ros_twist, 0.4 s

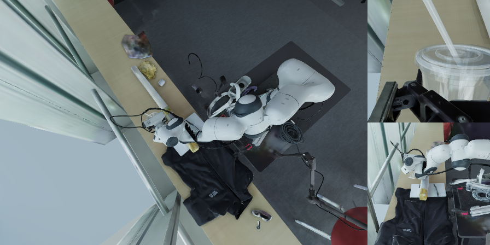R 695 -399 87, 4 -76 -65, -100 1 -8, 83. Camera 700 -8 1102, -16 -23 -96, -82 57 0

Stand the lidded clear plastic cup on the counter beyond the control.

twist: {linear: {x: 0.003, y: 0.040, z: 0.024}, angular: {x: -0.46, y: 0.12, z: 0.11}}
gripper: {position: 0.083}
